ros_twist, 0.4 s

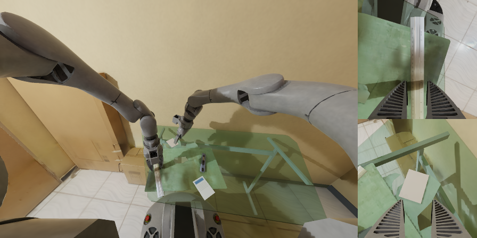R 490 31 54, 24 26 -94, 82 -57 5, 63. L 273 161 29, -1 0 -100, -31 95 0, 44. Base. Camera -119 24 602, 86 0 -51, 0 -100 0

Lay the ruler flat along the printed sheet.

right_twist: {linear: {x: -0.039, y: -0.092, z: 0.014}, angular: {x: -0.21, y: 0.03, z: 0.66}}
right_gripper: {position: 0.054}
left_twist: {linear: {x: -0.002, y: 0.000, z: -0.021}, angular: {x: 0.00, y: 0.01, z: 0.00}}
left_gripper: {position: 0.043}
cmd_vel: {linear: {x: 0.000, y: 0.000}, angular: {z: 0.000}}
